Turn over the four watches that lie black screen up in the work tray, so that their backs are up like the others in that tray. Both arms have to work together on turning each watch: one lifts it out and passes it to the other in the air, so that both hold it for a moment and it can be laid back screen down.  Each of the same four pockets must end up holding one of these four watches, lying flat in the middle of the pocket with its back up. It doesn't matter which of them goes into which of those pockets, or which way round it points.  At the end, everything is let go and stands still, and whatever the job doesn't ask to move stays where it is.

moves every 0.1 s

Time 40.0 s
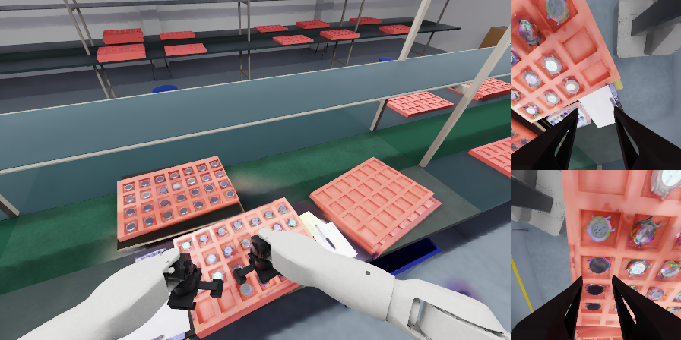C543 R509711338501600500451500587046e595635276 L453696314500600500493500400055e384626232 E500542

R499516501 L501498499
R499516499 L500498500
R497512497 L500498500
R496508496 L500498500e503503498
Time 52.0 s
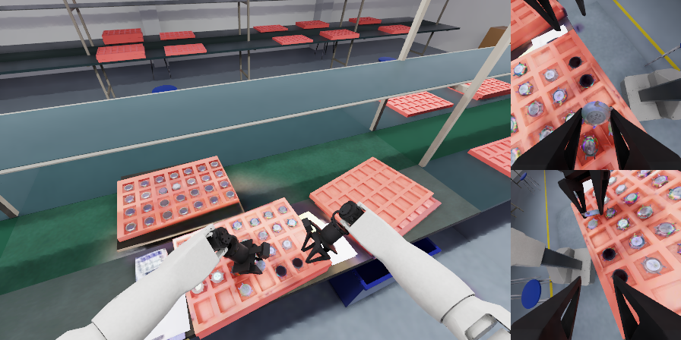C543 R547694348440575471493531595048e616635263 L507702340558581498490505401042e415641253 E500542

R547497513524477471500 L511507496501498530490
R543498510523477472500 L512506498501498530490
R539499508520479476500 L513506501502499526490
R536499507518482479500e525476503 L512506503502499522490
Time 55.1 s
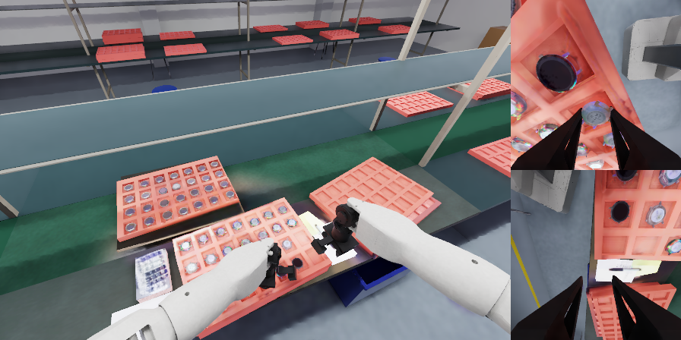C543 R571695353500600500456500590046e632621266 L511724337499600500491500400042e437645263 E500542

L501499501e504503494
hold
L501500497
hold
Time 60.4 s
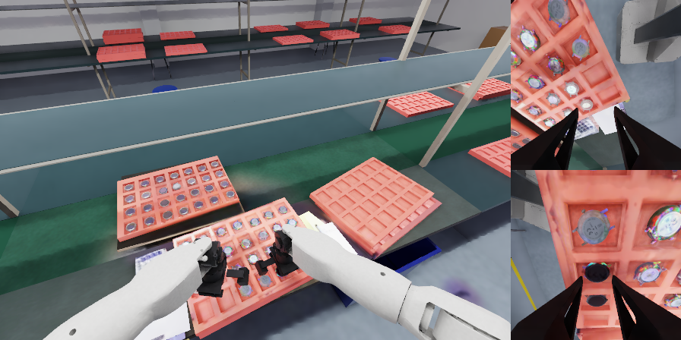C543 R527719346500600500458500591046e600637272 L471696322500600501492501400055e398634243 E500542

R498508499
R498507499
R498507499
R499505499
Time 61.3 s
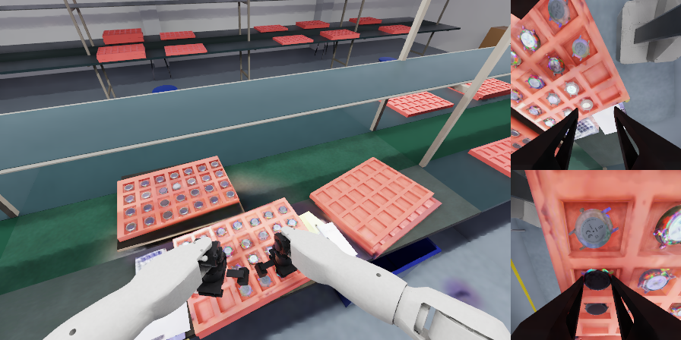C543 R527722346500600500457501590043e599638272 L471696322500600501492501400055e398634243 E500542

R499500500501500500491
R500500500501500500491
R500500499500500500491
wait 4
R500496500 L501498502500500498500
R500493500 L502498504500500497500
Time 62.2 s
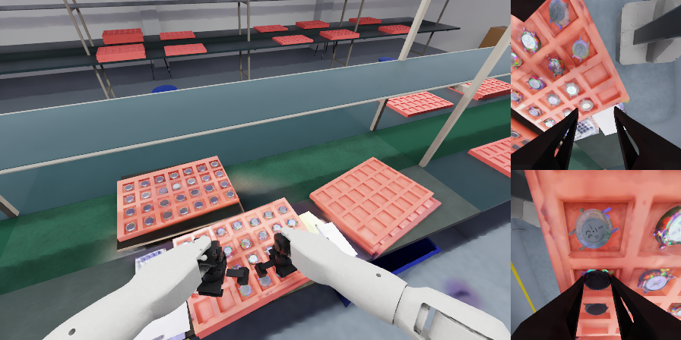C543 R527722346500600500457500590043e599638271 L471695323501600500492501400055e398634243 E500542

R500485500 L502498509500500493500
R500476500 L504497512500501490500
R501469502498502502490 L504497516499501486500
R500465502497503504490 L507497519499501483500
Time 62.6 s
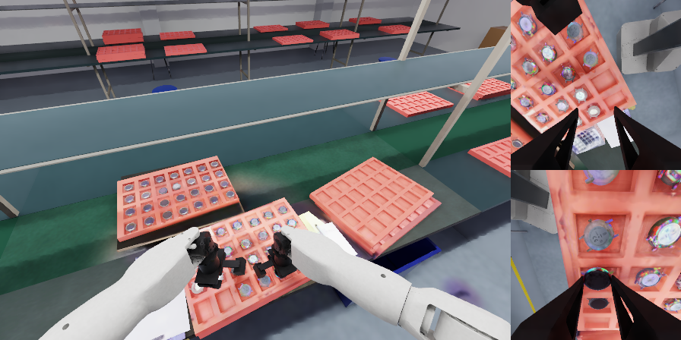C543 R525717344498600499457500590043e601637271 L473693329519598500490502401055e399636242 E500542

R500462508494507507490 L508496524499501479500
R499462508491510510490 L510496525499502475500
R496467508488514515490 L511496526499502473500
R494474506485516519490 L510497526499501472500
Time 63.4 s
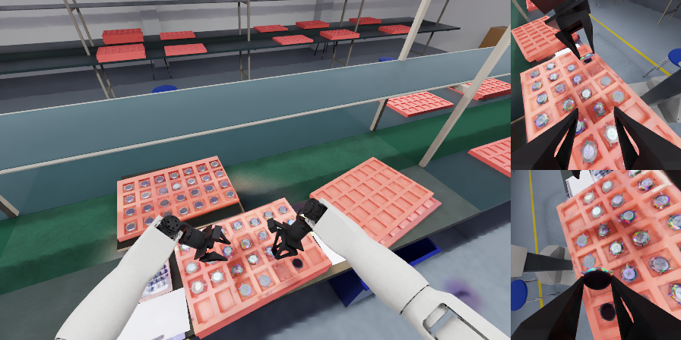C543 R519696351438574475496528596043e598641267 L480689349583556496489510401055e414643246 E500542

R485485501475522530490 L519493520499502472500
R484484501475522530490 L522494517499502473500
R484485500476522529490 L526497510499501477500
R485485500477521529490 L529499506499501480500
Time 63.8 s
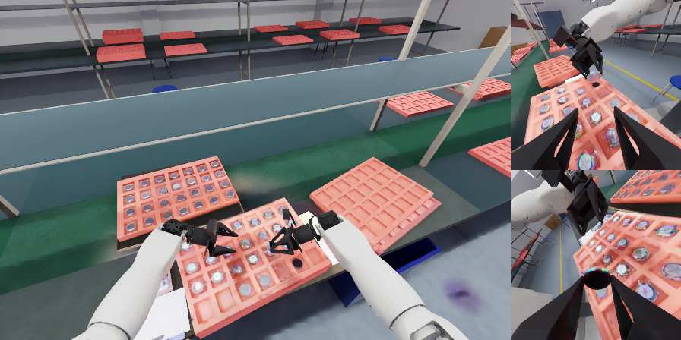C543 R514690354407534484508559580043e589648260 L488687355597523494491513401055e427646253 E500542

R487487499479518527490 L529498502500501484500e522500512
R489490499482516524490 L529499501500501487500e517499511
R492491499486513519490 L526498499500501492500
R494491499489510516490 L521498502500500495500
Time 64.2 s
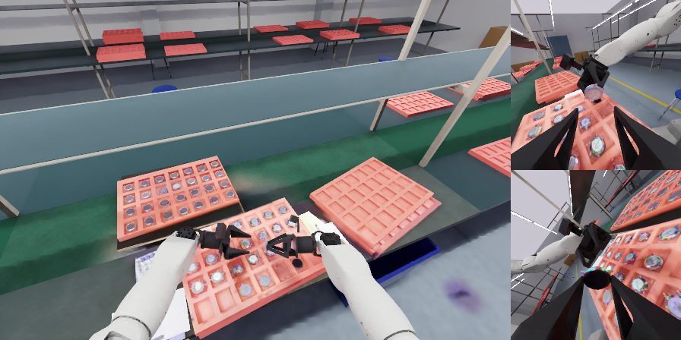C543 R511689354400504502504578562043e579653251 L499687354600507493492514401055e435647256 E500542

R496491499493506511490e491504489 L521499500
R498492500496504508490e496501494 L519499500
R501491502499502504490 L514499499e497497502
R503491503 L508499500e493496503
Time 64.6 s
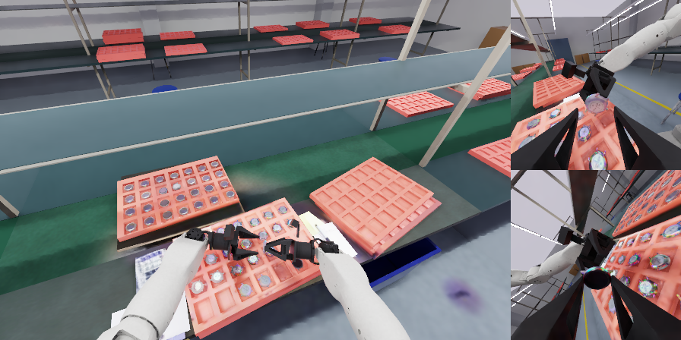C543 R510689353400497508502582557043e577655247 L506688353600504492491514401055e437648257 E500542

R503490502 L502497501
R502490502 L495496505
R502490503 L496497503
R502492502 L499498501
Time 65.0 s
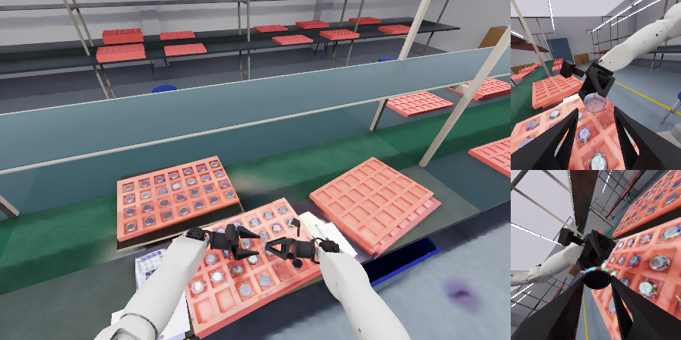C543 R510688354400497508502582557043e577655247 L506687354600505492491515401055e436647257 E500542

R501495501
R500497500
R500498501
R500498500
R500498500
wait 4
L502499500
L504499501
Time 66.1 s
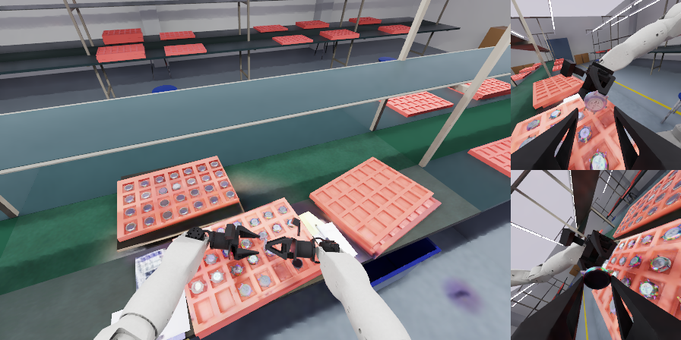C543 R510687354400496508501582558043e577655247 L506687354600505492492515401055e436647257 E500542

L509499500
L512499500
L514500498
L516500497
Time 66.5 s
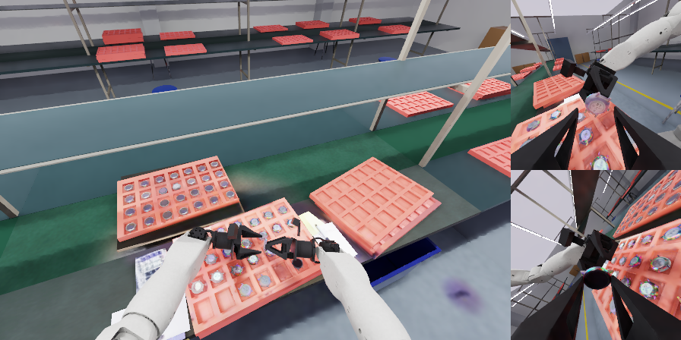C543 R510687354400496508501582558043e577655247 L508687354600505493492515401055e437647258 E500542

L513499498e500498501
L509499498e498497502
L503498500
L498498502
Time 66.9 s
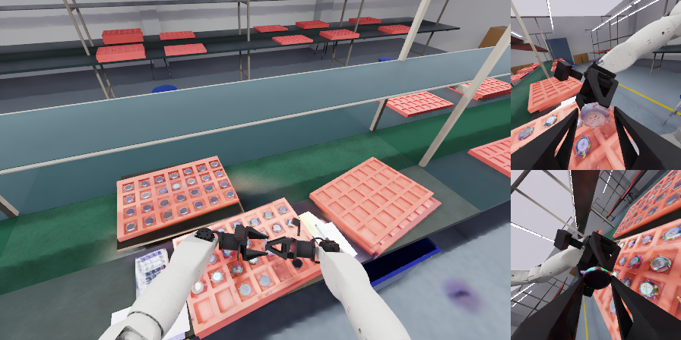C543 R510687354400496508501582558043e577655247 L513687353600505492491515402055e438647258 E500542

L498498502500499500476
L499499500500500500476
L499500499500500500488
L500499500499500500490
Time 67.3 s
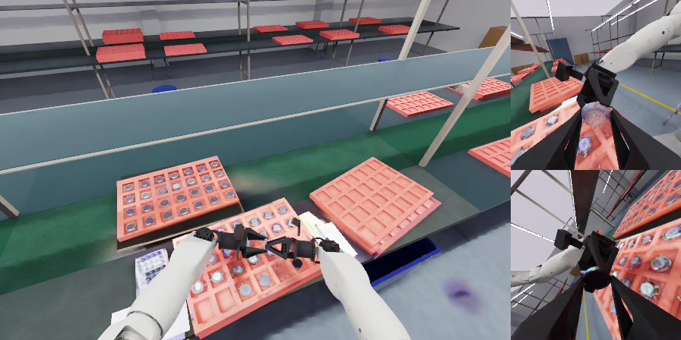C543 R511687354400496508501582557043e577655247 L513687354600505492491516402042e438647258 E500542

L500499500500500500490
L500499500500500500491
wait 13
R501498500500500500514
R500498500500500500514
R500499500500500500510
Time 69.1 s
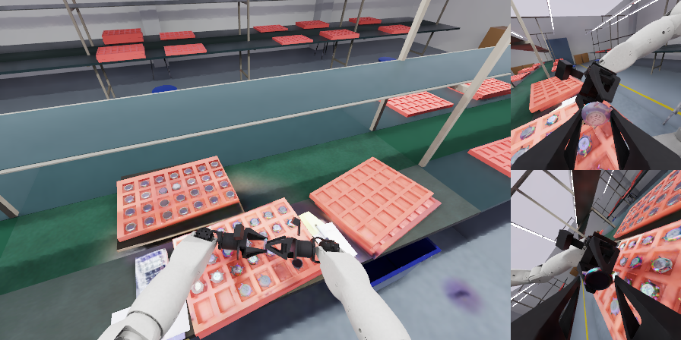C543 R510687354400495508501582558054e577655247 L513687354600505492491515402042e438647258 E500542

hold
L500498500
L500498500
L500498500
R503499500
R506499500
R513500499
R520500499
R529502499501499498500 L501500500500499502490
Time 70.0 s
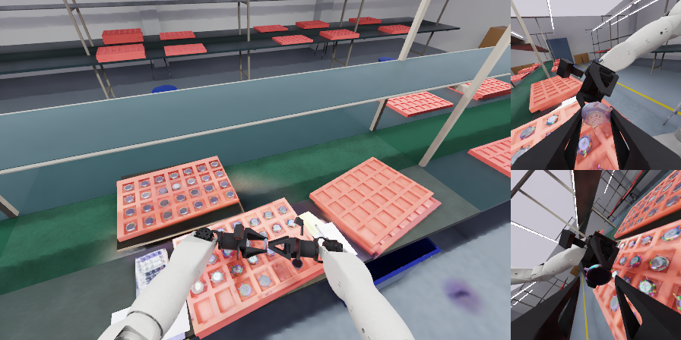C543 R515686353400495507500581558055e580654248 L513687354600505492492515402042e437647258 E500542

R534502499502497496500 L502501499500499504490
R540503499506494491500 L504503497500500509490
R544503501509491488500 L506506495500500513490
R550501505514487483500 L509509493500499518490
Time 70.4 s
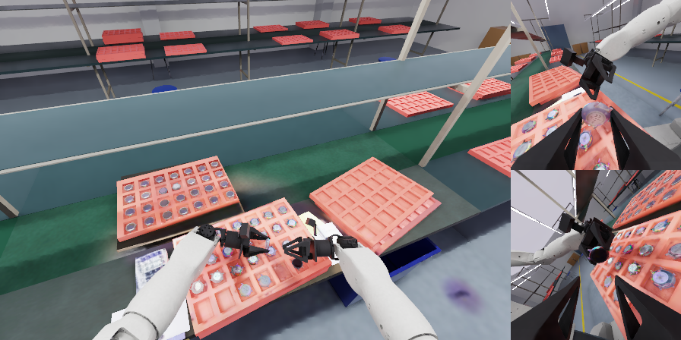C543 R528689351400506496502576565055e591651251 L515689354598520494491514401042e434647257 E500542

R553500508517485479500 L510510492500499521490
R555500511520482475500e552466532 L512512490501499526490
R555500512522479473500e551462532 L513512492501498529490
R557501512525476469500e547460531 L514511491501499531490
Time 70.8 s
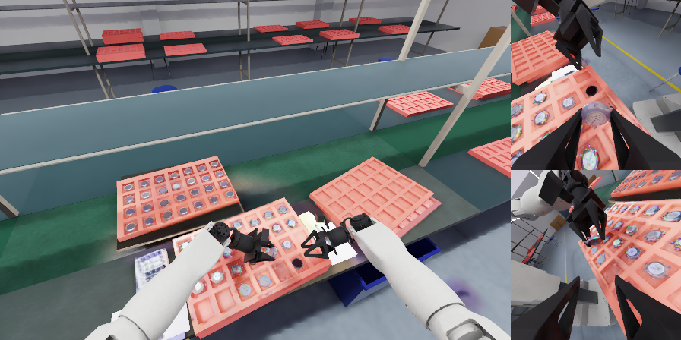C543 R546693352413543476504554584055e608640261 L520697349583556496489508401042e429646256 E500542

R558497516526475468500 L514508494501499531490
R555494517525477470492 L515505497502498531490
R551495515524477472492 L515504498503498531490
R548498512524477472500 L516506497502498530490
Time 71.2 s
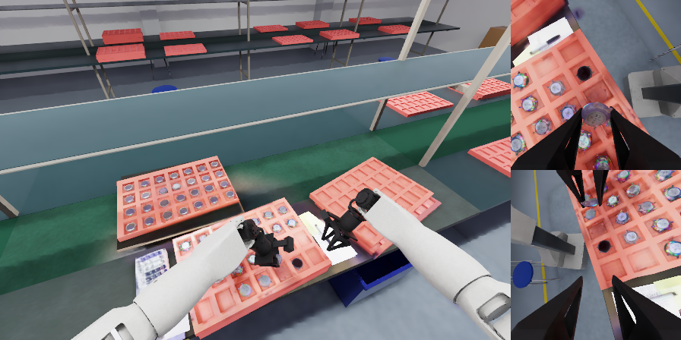C543 R567693357450583474488523597046e622628268 L523704347548588499490504401042e430642263 E500542

R548501509523477472500e534470502 L518506497501499529490
R544499509520480475500e531473500 L515507500502499526490
R543496510517482478500 L513508503502499523490
R534493512515486483500 L508510504501499518490
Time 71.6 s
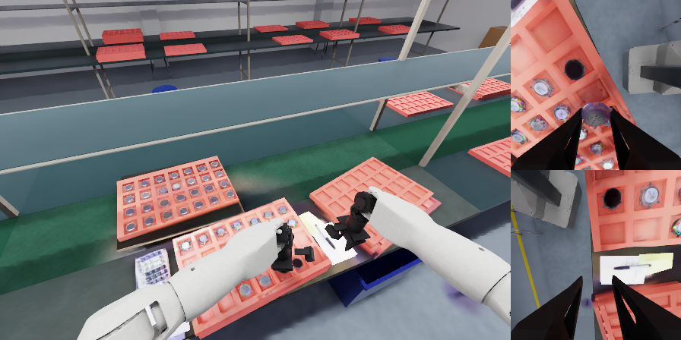C543 R583696360487599490465505594046e632620268 L528709344513599499490501400042e440639273 E500542

R526496507512489486500 L505512504501499515490
R516498503507493491500 L503512503501499510490e523501503
R511499500504495495500 L503513501500500506490e519505496
R506498500502498497500 L503513498
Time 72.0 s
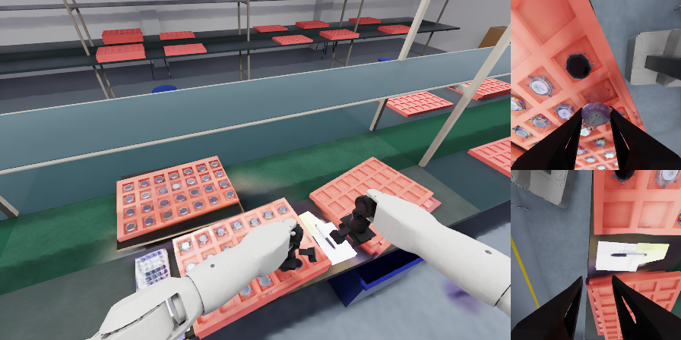C543 R588696361499600499456500590046e635618267 L528714347500600501492501400042e448638276 E500542

R503498500 L503514494
R502499500 L502510496
L501506499
L502502499e505504493
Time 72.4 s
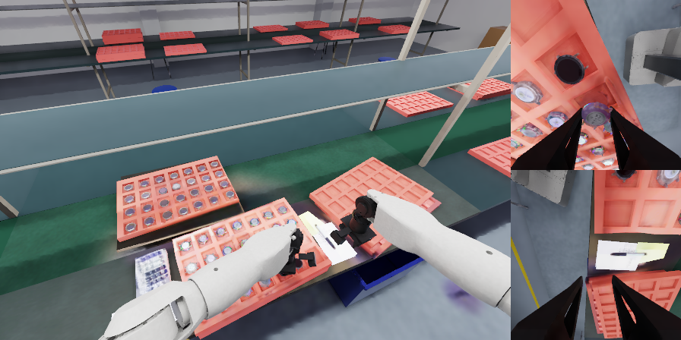C543 R588696361500600500456500590046e635617267 L528717346499600500492500400042e450639275 E500542

L502500498e504504493
L503501496
L502502495
L502500497
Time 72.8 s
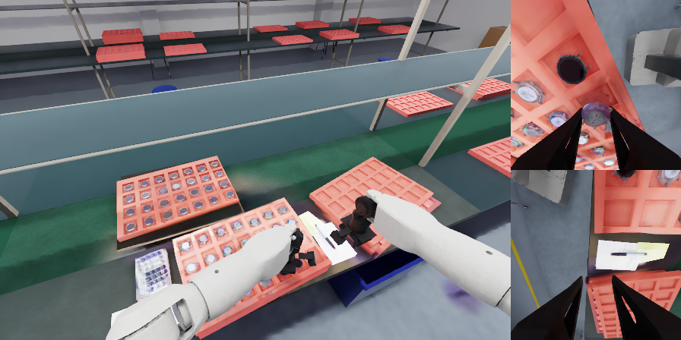C543 R589696361500600500456500590046e635617267 L528718346500600500492500400042e451640274 E500542

L501499498
L501499498
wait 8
L500500500
L500500501
L501503500
L502505500
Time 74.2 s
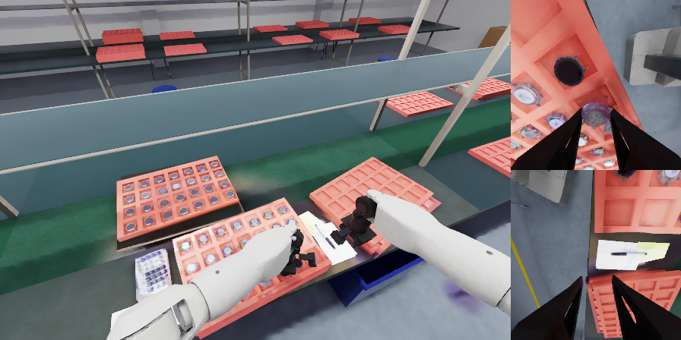C543 R589696361500600500456500590046e635617267 L528719346499600500491500400042e452641273 E500542

L501507500e509506491
L501508500e509507490
L502509498
L502509497
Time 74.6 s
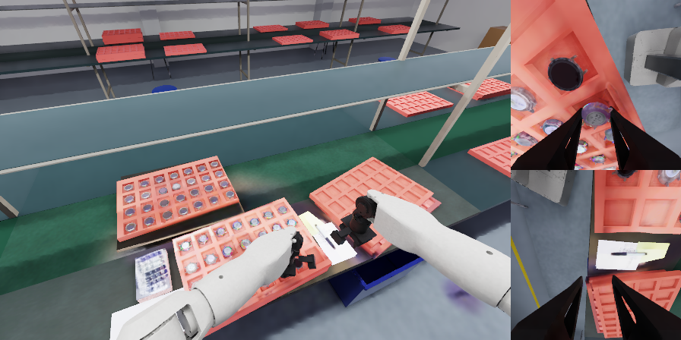C543 R589696361500600500456500590046e635617267 L528722346499600500491500400042e455643271 E500542

L501504500
L500502501
Le503502495
Le503502495
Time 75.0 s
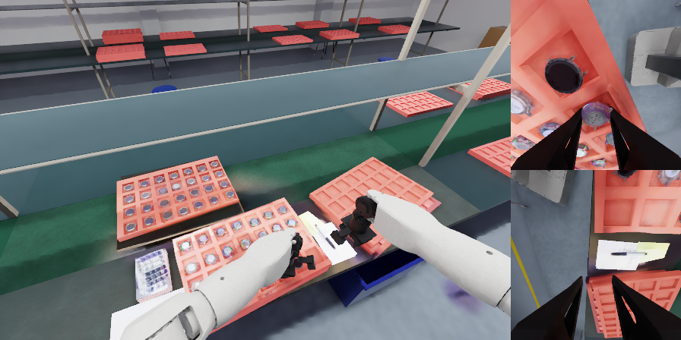C543 R589696361500600500456500590046e635617267 L528723346499600500491500400042e456643270 E500542

L501499499
R500498500 L502500498
hold
L500498501
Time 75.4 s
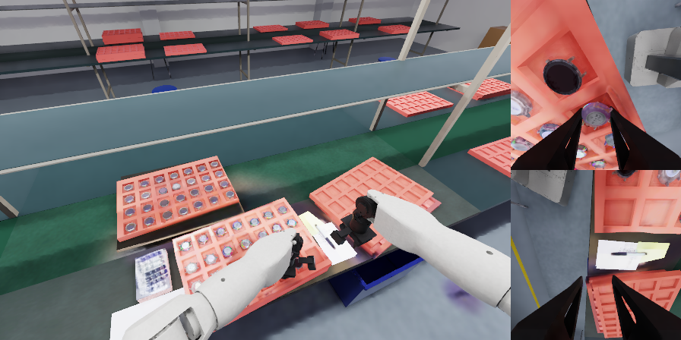C543 R589696361500600500456500590046e636617267 L529724346500600500491500400042e456644269 E500542

L500498501
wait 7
L500498500501500500514
L500499499501500500507
hold
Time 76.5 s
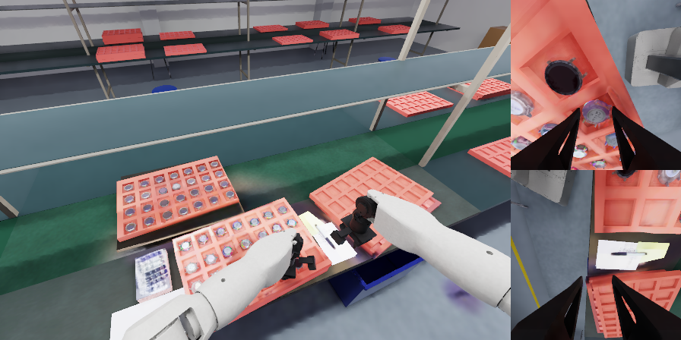C543 R589696361500600500456500590046e636617267 L529724346500600500491500400050e456644269 E500542

hold
hold
hold
L500496499
L500493499
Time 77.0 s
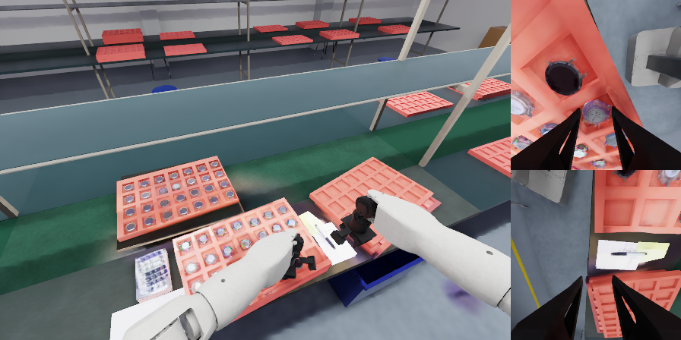C543 R589696361500600500456500590046e636617267 L529723346500600501491501400049e456644269 E500542

L501486500
L500482501
R494500499 L494477499
R488501498 L489474500e485500496
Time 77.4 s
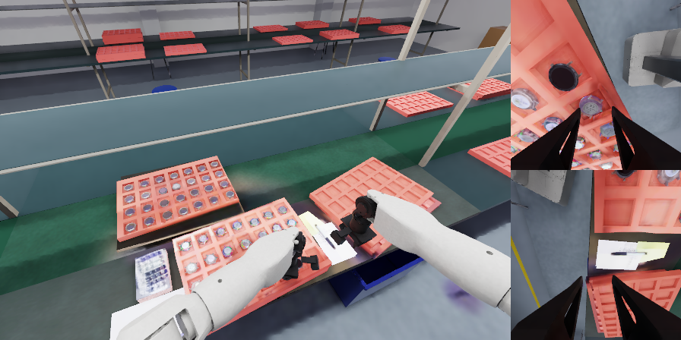C543 R589696361500600500457500590046e635618267 L529717343500600499490499400049e452644269 E500542

R473504496 L473473498e473501491
R459507494 L464475493
R443510491 L451480481499500501508
R436512489500498502500 L443480481500499501508
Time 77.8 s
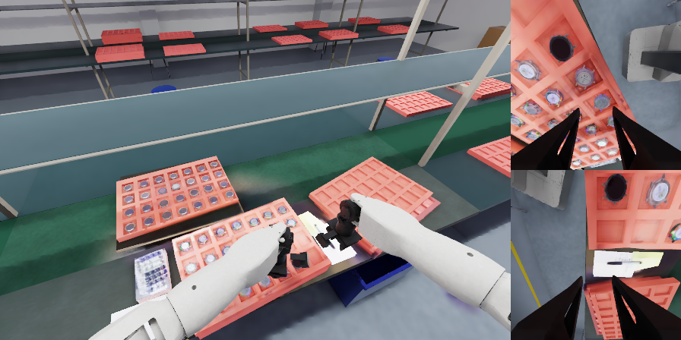C543 R574698360501600501457500590046e629621269 L517706340501600500490501401053e438643265 E500542

R433513488 L438478482500499501506
R434513488 L438476482
R441513490 L445478484e451490478
R448512492 L452481485e458490479
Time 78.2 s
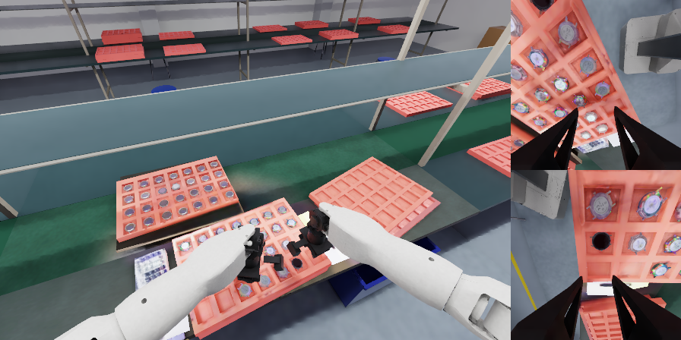C543 R550704355500600501456499590046e618628272 L495698333501600501492501400056e418640258 E500542

R465516494 L467489488
R477518496 L479494491
R490520497 L492496496
R497520498 L498497499
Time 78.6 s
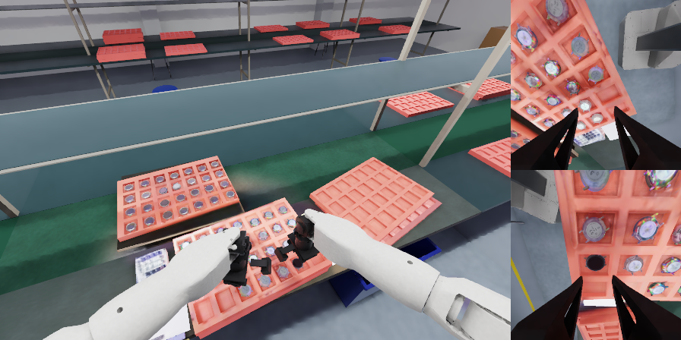C543 R543711354499600501456499590046e611631273 L488696330499600500492500400056e411638254 E500542

R499519498 L499497502
R499517499 L500497501
R496512498 L500497501
R496507498 L500497502
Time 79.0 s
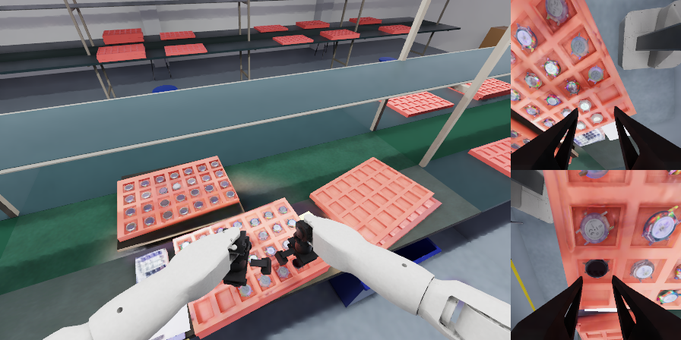C543 R544716354500600500457500590046e609633272 L488696330499600500492500400056e411638254 E500542

R497503499 L500497501
R498501500 L500498501
R498500500
R497500499
R497500499
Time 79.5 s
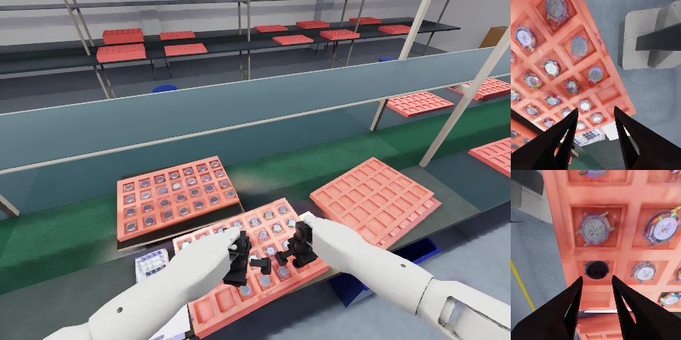C543 R544717354500600500456500590046e609633272 L488696330500600500492500400056e411638254 E500542

R498500500
hold
hold
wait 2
R500500499500499500500
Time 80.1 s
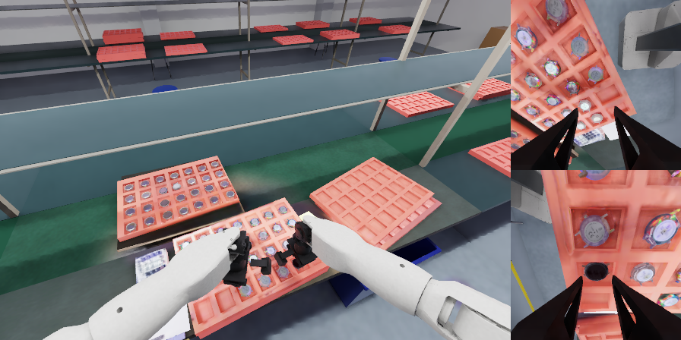C543 R543717354500600500456500590046e608633272 L488696330500600500492500400056e411638254 E500542

R500501499
R500503499
R500505499500499499500
R500507499
